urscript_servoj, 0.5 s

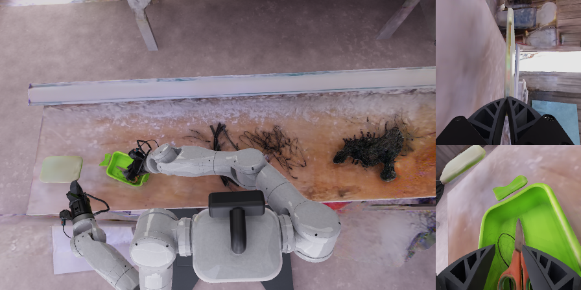R joints -35 -114 -9 -48 98 23 -7, 275 418 46, 2 79 -61, 76 -41 -50, 33. L joints 132 -82 -144 -100 -123 26 2, 225 609 96, 88 41 -25, 22 10 97, 8. Camera -10 32 1239, 31 0 -95, -4 -100 -2
servoj([-0.6182, -1.9822, -0.1615, -0.8461, 1.7069, 0.3978, -0.1240]) # right
rq_move(162) # right
servoj([2.3018, -1.4346, -2.5089, -1.7439, -2.1484, 0.4481, 0.0398]) # left
rq_move(234) # left

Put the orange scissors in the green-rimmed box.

servoj([-0.5706, -1.9333, -0.1090, -0.9700, 1.7497, 0.4361, -0.2080]) # right
rq_move(140) # right
rq_move(255) # left
